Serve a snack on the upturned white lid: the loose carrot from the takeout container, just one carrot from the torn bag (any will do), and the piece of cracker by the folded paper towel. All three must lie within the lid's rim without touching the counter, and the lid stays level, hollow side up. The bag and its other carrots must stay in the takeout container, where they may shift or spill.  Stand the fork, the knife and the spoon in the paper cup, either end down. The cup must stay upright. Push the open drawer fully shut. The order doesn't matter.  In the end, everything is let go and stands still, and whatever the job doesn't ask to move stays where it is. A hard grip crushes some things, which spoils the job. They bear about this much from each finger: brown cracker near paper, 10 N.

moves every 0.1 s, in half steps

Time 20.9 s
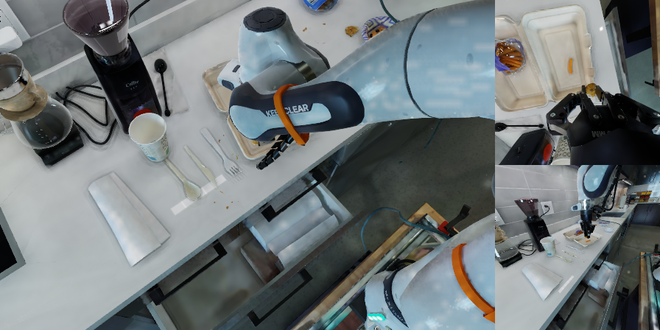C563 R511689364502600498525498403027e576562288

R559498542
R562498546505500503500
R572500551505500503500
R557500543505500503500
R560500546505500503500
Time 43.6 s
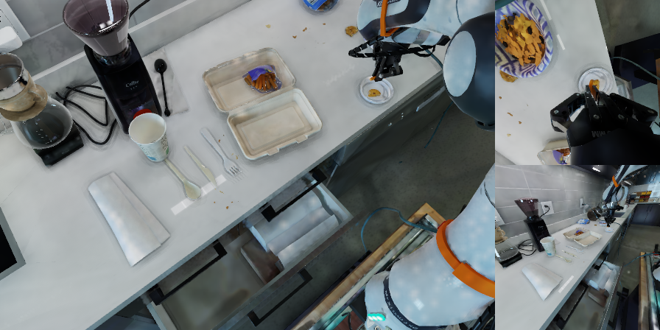C563 R593699419500600500524500403009e583573317

R501498496
R501498496
R501498496
R499498496
R499498496
R499498496
R499510496
R499518496
R499526496
R499530498
R498532501
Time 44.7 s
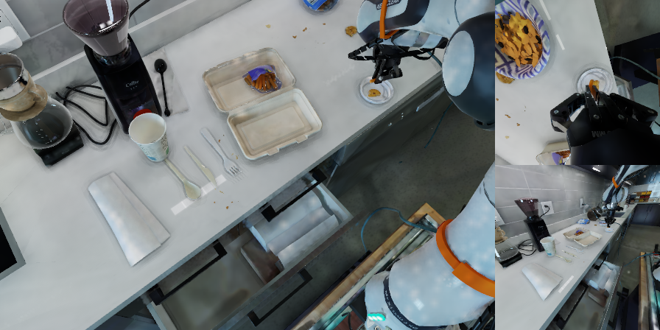C563 R593701419500600500523500403009e583573318

R498530501
R497526503
R497524503
R497522503
R495518503
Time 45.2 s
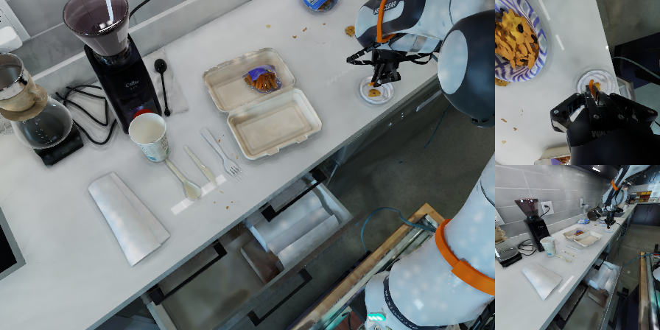C563 R594704418500600500523500403009e583574319

R494514502
R494512502
R494510502
R494510502
R494510502
R496508501
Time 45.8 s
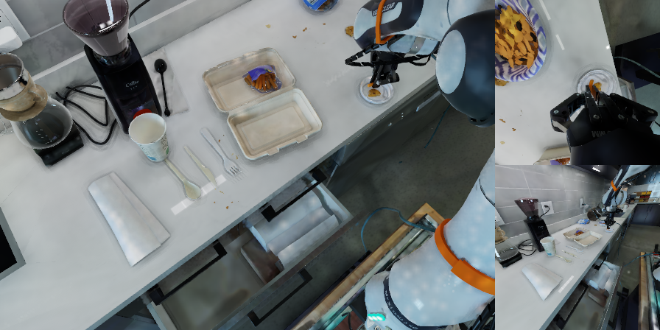C563 R593705419500600500523500403009e583575320

R498506501
hold
hold
R504498501
hold
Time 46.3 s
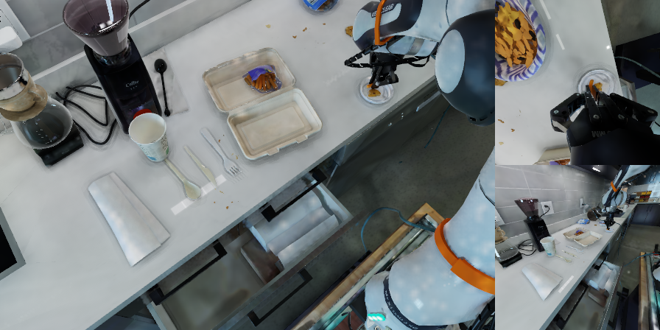C563 R593706419500600500524500403009e583575320

hold
hold
hold
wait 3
R500498500500500500514
R500498500500500500507
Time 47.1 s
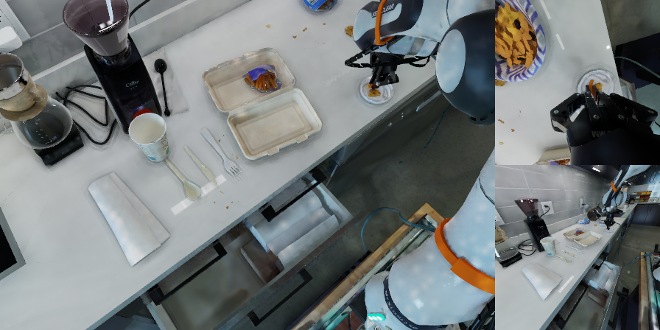C563 R593706419500600500524500403009e583575320

R500498500500500500507
R500498500500500500506
hold
hold
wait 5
R494466500500504500500
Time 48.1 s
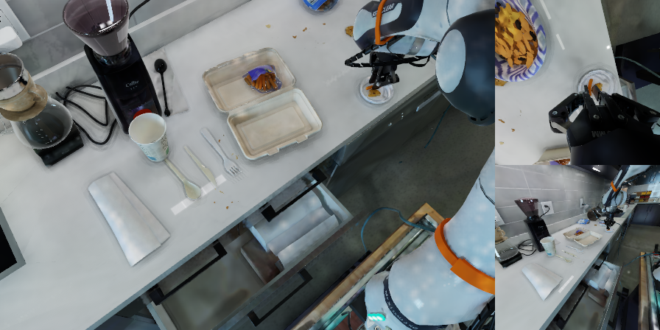C563 R593706419500600500524500403016e583574319

R487434499500508500500
R464402497498522501500
R442382493498536499500
R425398491497546497500
R418422489497552495500
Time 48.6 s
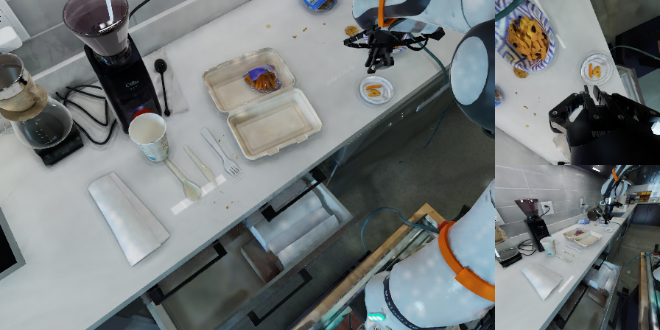C563 R584689420497600502507502400016e583570313

R420458488494556493500
R425482489494556493500
R430498492494558491500
R430504494495558491500
R429506496495558491500
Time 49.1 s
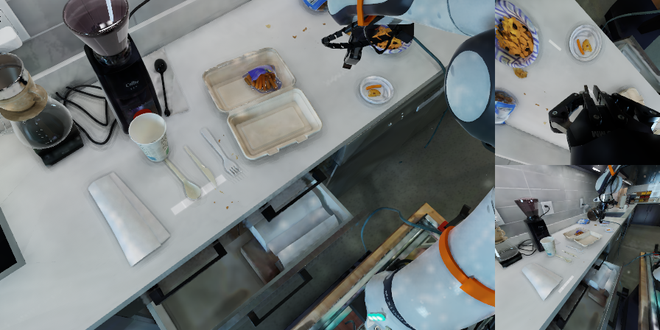C563 R566685419496600501473500404016e579569309

R428506501495558491500
R426508503495558491500
R427510505495558491500
R425512506495556491500
R425514506495556491500
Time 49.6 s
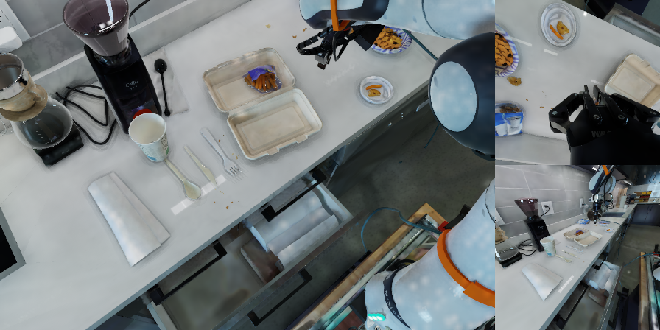C563 R552684418496600501445499417016e575570310

R423514508495558491500
R423514508495558491500
R448514508496542493500
R453516509496538493500
R458516507496538493500
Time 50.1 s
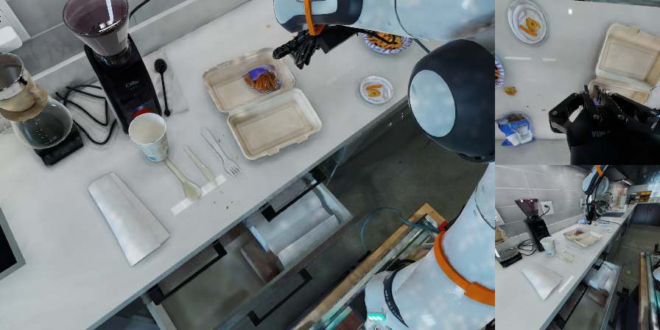C563 R538684418497600501423498436016e570571311

R458514507496538493500
R466514505496528493500
R470514504496524493500
R474514505496522493500
R476514504498522492500
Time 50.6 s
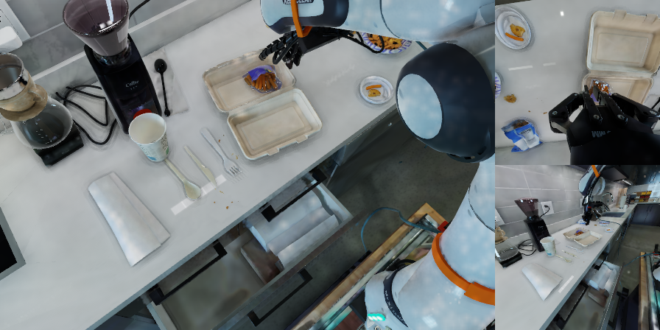C563 R531685418497600501413498451016e568573312

R478514504498520494500
R480514503497518495500
R483514505497518495500
R481514505497518495500
R483514505497516495500
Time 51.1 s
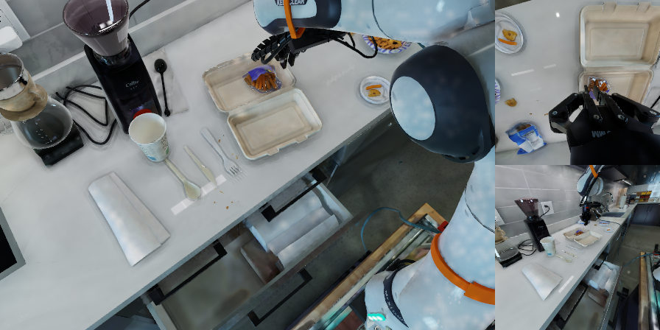C563 R527685418498600501409498458016e566574313

R486514502497512495500
R492514502497508495500
R496512501497506495500
R499512502497506495500
R498512501497506495500
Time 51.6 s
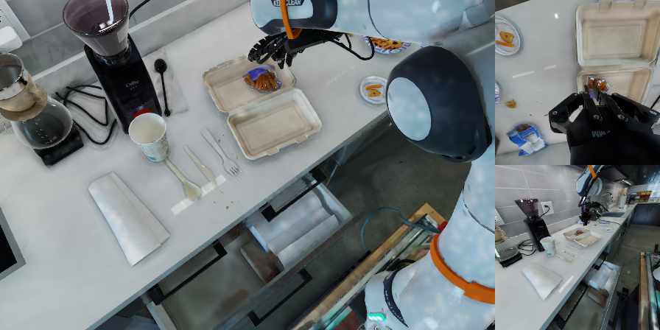C563 R526686418498600501408498461016e565574314

R499512502498504494500
R501508504
R503504503
R507500502
R507498502
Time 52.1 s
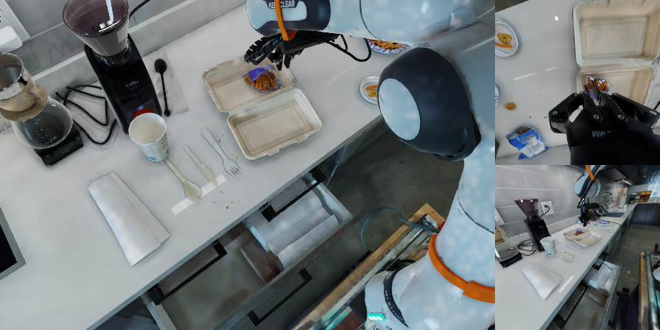C563 R525687419500600500407500462016e564576315

R506496500
R506498498
R503498497
hold
hold
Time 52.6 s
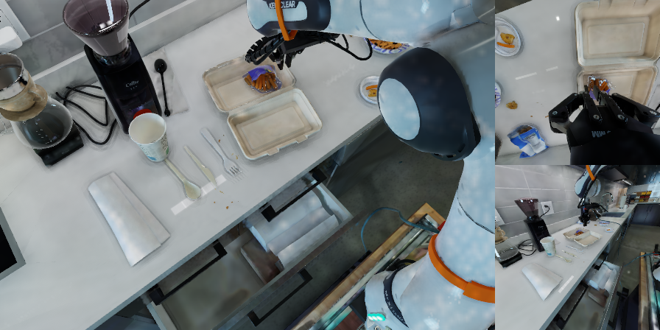C563 R526687419501600500407501462016e564576315

hold
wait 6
R497524497498500501506
R495544495498498501506
R493552498
R488558503
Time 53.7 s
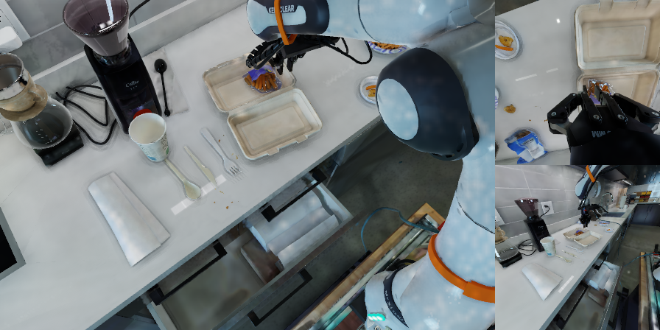C563 R527691417502600499408501462022e563576315

R486556510
R485552512
R485546514503498503500
R485540514503498505500
R485536512503498505500
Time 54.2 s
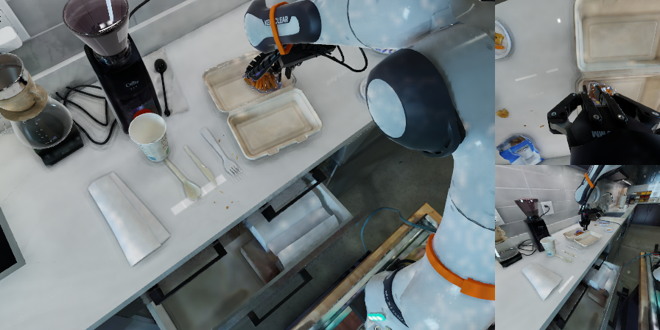C563 R526697417503600499408502461022e561578317

R487528512503498505500
R487526512502498506500
R489526511502498506500
R489526511502498506500
R489528513502498506500
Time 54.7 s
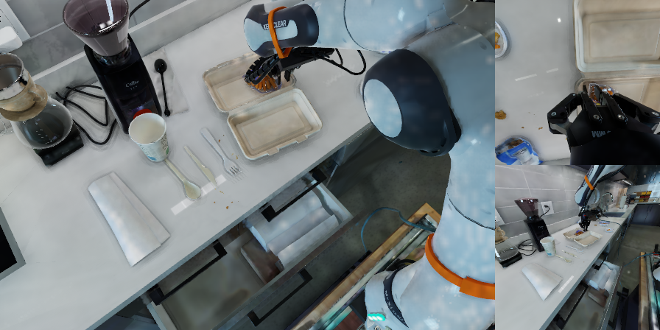C563 R526700417503600499408502461022e561579318

R487524514502498506500
R487520514502498506500
R487518514502498508500
R487516514502498508500
R487514514502498508500
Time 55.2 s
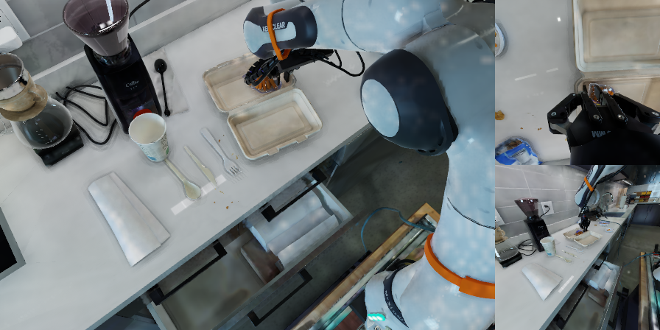C563 R525701417502600499408502461022e560579319

R490514511
R496510507
R498504507
R499500504
R497496503
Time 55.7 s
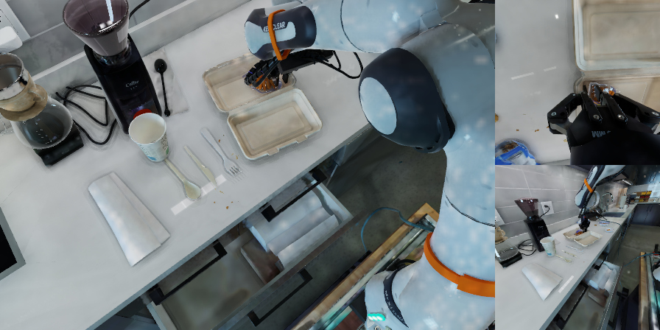C563 R525703418500600500408500460022e560580320

R497496503
R498498501
hold
hold
R501500498499502498478
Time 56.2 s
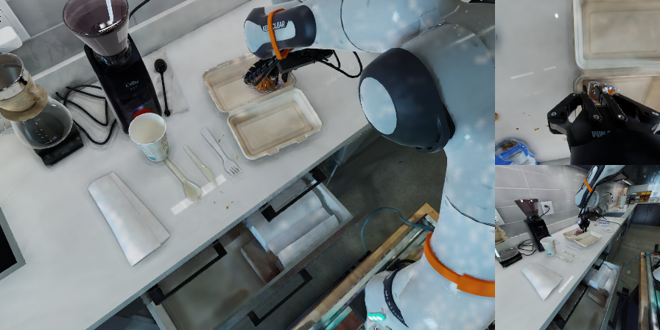C563 R524702419500600500408500460021e560580320

R501500498499502498478
R501500498499502498481
R501500498499502498488
R501500498499502498488
R501500498499502498488
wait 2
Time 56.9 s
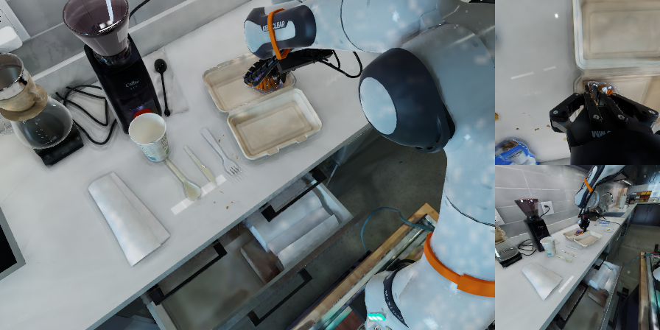C563 R524702419500600500408500460012e560580320

hold
hold
hold
hold
hold
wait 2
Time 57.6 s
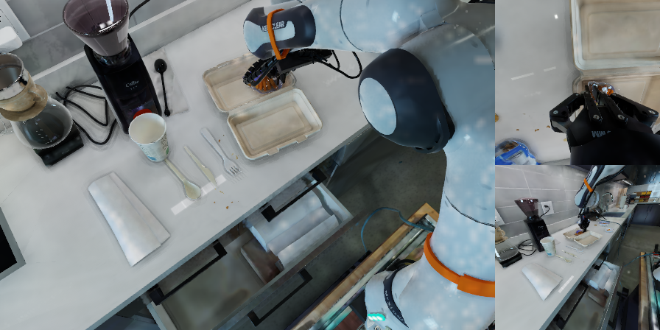C563 R524702418500600500408500461012e560580319

R490490492511498489490
R476480486523498479490
R461474477534498472490
R449470466542498472490
R449470458543498474490
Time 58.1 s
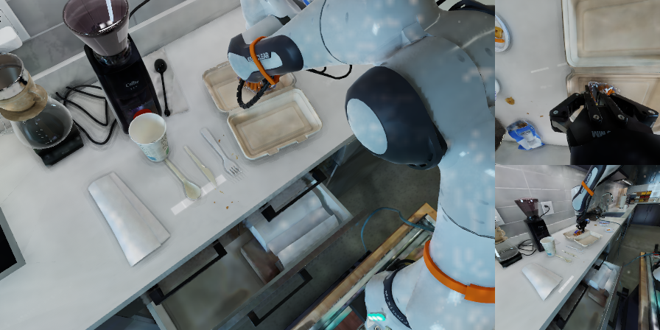C563 R519700417517597515410522462011e554579314

R453470455543500476490
R457470456541500476490
R459472457541498476490
R460476459539498477490
R461480457539498475490
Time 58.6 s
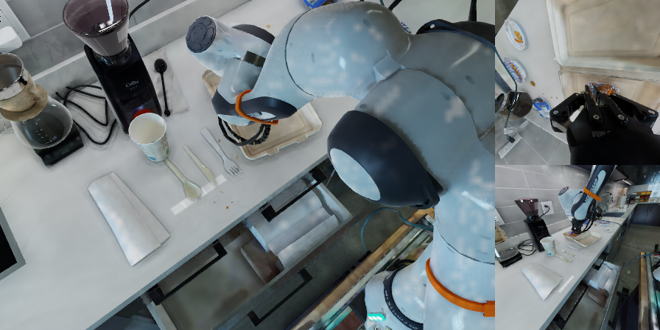C563 R509695410535584541418549471011e547578303

R477486467526498483490
R483492476526498481490
R493494481527500478490
R501496487532500473490
R502498485535500470490
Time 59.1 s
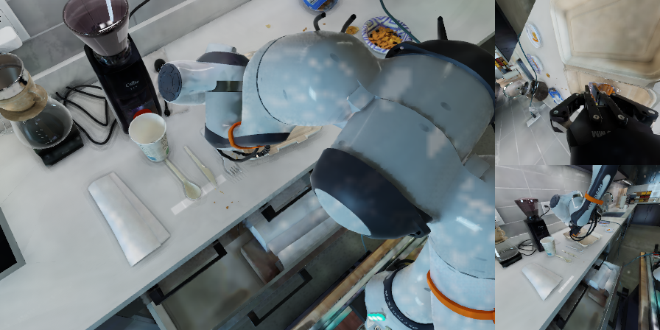C563 R506692406548567556427566483011e541579297

R509502494525498479490
R513506503515498488490
R517506510505498495490
R522504513
R521504509
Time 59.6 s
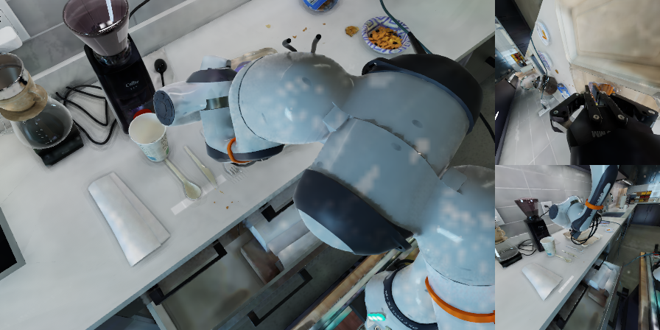C563 R508692406553557563432573491011e537582294

R520506505
R519510503
R518512499495496503490
R514516496495496503490
R509516494493496504490
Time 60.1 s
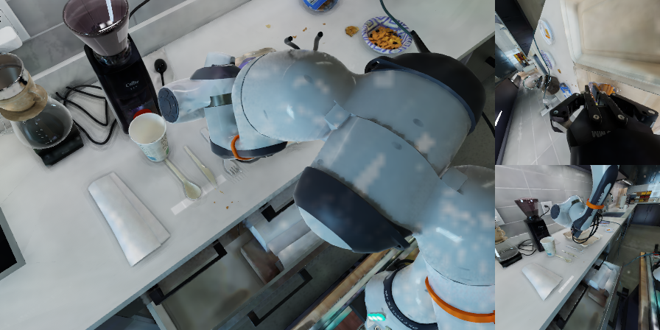C563 R511691408554556563433574492011e537582295

R504518491493496504490
R504516491493496506490
R502516491493496506490
R504514491493496504490
R502508493495498503490
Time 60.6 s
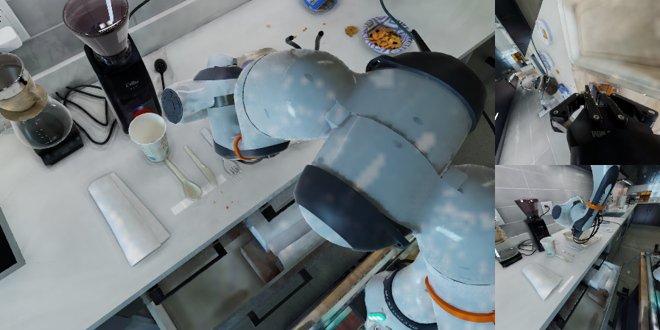C563 R512693408553557563432573490011e537581295

R500502494
R498498494
R497496495
R499498496
hold
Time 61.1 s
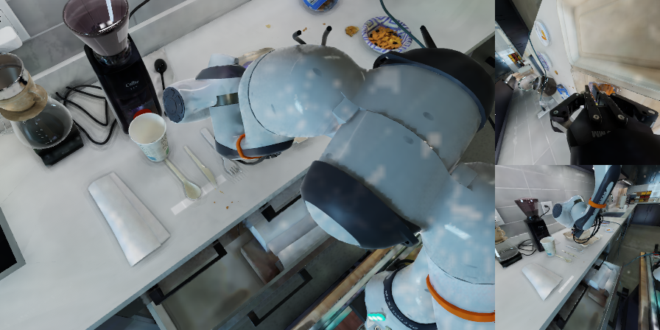C563 R511693407551559562431572489011e539580295

hold
hold
hold
hold
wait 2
R479500491503500497490
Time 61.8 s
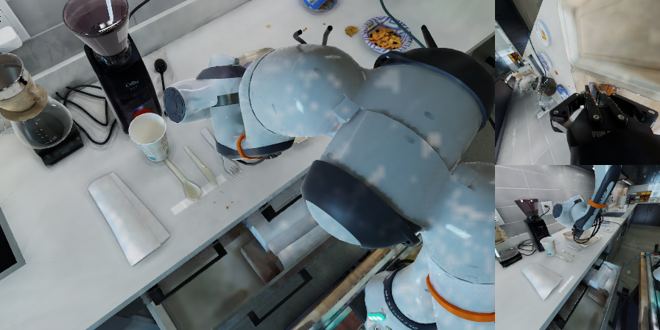C563 R512693407551559562431572488011e539580295

R462500483507500494490
R460498482507500494490
R461496486512502491490
R468496490518502489490
R488498501516504491490
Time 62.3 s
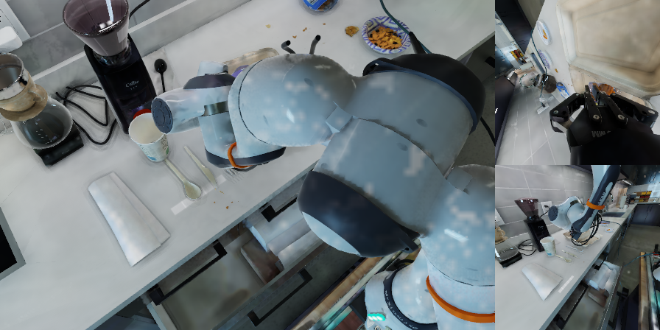C563 R507692403552557564434574488011e537581294

R503502510513504494490
R510500516512504497490
R515496519510504497490
R517496518508504500490
R519498518508504500490
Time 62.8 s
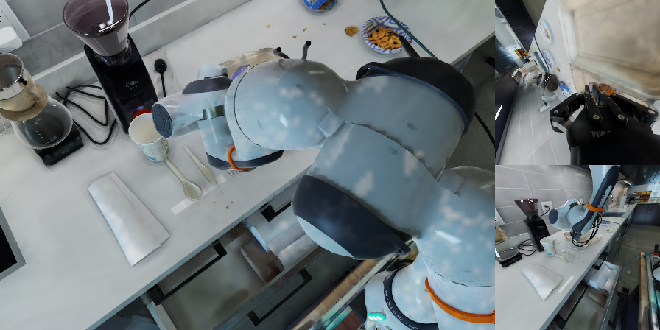C563 R508692404554553565436576491011e536582294

R521500517506504500490
R520500513506502500490
R513502511507502502490
R508502506505502503490
R503502505505502503490
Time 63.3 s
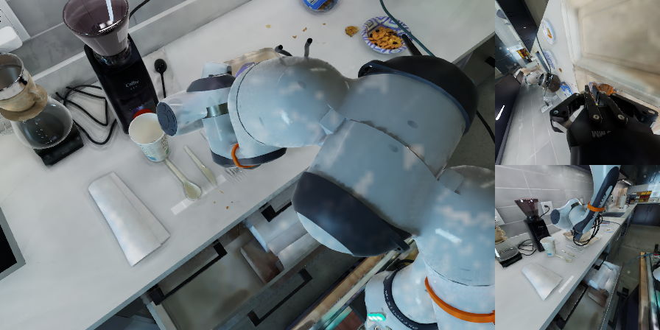C563 R511692406555552566437577492011e536582294

R501502504505502503490
R501502504505502503490
R501502504505502503490
R499502504
R499502502
R497502503
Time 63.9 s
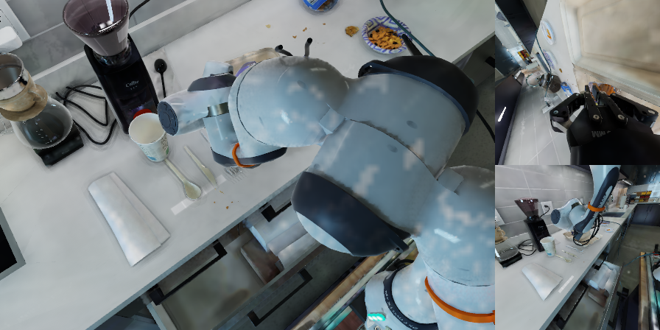C563 R511692406555552566436576494011e536582294

R496502501
hold
hold
hold
hold
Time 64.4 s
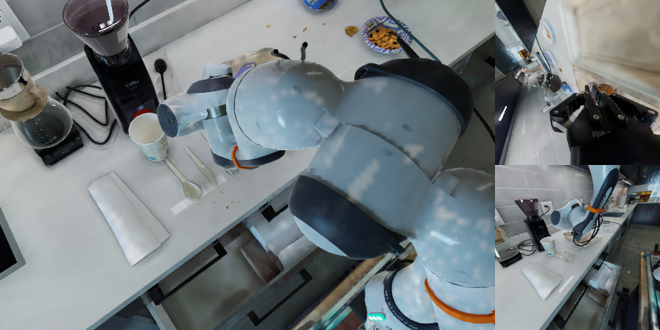C563 R511693406555551566436577494011e535583293

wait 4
R491500498508506508490
R484502496516512514490
R481506493526516520490
R481510491530520521490
R488508493524516514490
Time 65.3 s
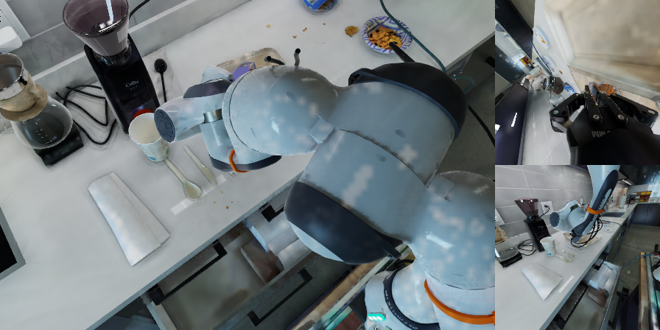C563 R508694405554550568428569507011e534584293

R498504501516512506490
R510498506508508500490
R519494509506506498490
R521492509503504497490
R523494508
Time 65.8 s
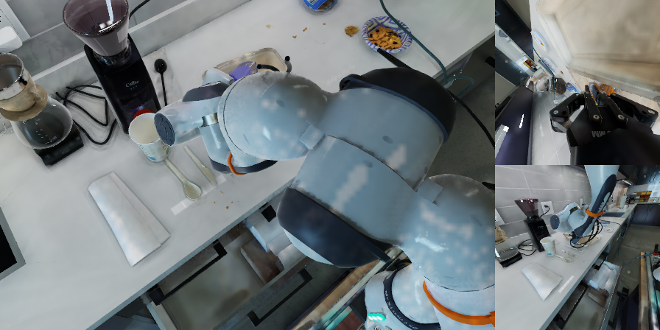C563 R509694406555548569427567512011e532585292

R518498504
R515500500
R512502497
R509502495
R509502495
R509502495
